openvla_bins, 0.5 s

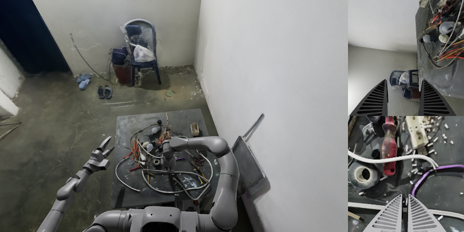R -41 393 1303, -2 60 80, 100 -5 6, 11. L -439 186 1203, 30 -58 76, 4 80 60, 79. Camera 1281, 1 -63 -78

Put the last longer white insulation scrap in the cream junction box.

128 130 128 128 128 128 24 128 128 128 128 128 128 170
